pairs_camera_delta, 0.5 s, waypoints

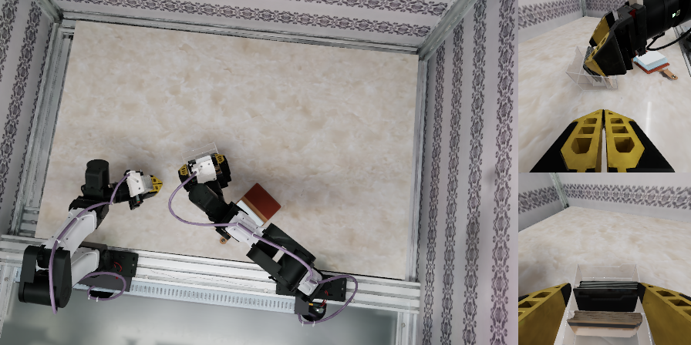R -165 -28 1399, -31 -74 59, 94 -32 9, 84. L -289 36 1395, 85 -17 51, 29 94 -18, 0. Camera 1451, 0 -18 -98

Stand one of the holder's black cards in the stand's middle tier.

R: position x=+0 y=+0 z=+2 rotation rx=-0.1 ry=+0.2 rz=+0.1 grip=-1 | L: position x=+0 y=+0 z=+0 rotation rx=+0.1 ry=+0.0 rz=+0.0
